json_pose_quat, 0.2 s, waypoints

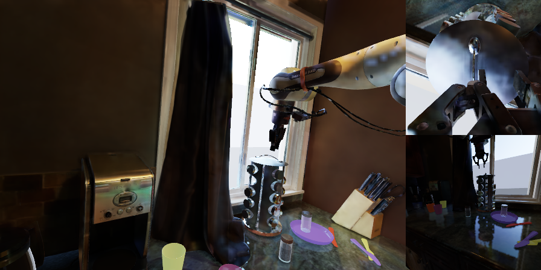R 652 -159 411, 16 -7 -99, -32 94 -11, 39. Camera 52 587 523, 86 -51 -9, -50 -86 8
{"arm": {"position": [0.652, -0.159, 0.411], "rotation": [0.073, -0.164, 0.983, -0.046], "gripper": 0.039}}

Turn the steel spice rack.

{"arm": {"position": [0.681, -0.168, 0.400], "rotation": [0.061, -0.181, 0.981, -0.030], "gripper": 0.040}}
